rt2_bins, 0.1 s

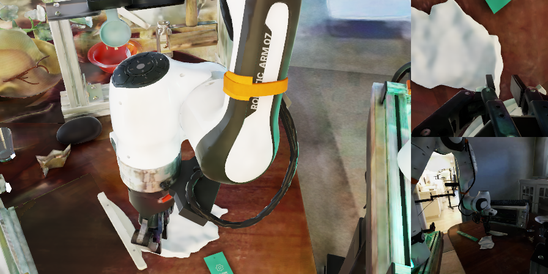R 438 224 43, 1 0 -100, -1 100 0, 27. Camera 237 618 660, 22 -72 -66, -96 -29 0

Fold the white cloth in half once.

0 129 128 127 128 128 128 176
